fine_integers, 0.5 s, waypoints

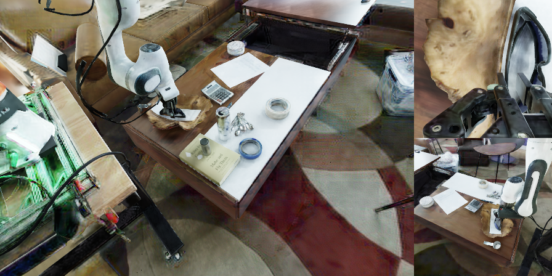R 444 79 51, 1 6 -100, 82 58 5, 20. Camera 190 -613 746, 31 53 -79, 77 -63 -12
44401,7863,5129,-14341,-27748,-989,2007

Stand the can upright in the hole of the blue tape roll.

44770,6882,9365,-14956,-27403,-901,2042
